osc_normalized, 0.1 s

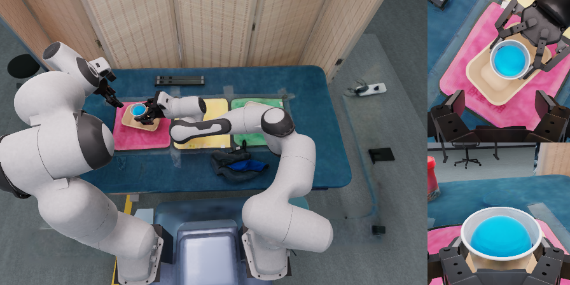R 565 283 90, 17 92 -36, 98 -18 0, 67. L 549 344 220, 16 -26 -95, -85 -52 0, 75. Camera -119 -32 1081, 46 -3 -89, -4 -100 1

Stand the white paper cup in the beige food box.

[-0.003, -0.001, -0.011, 0.000, 0.000, 0.000, -0.58, -0.004, 0.017, 0.008, 0.000, 0.000, 0.000, -0.77]
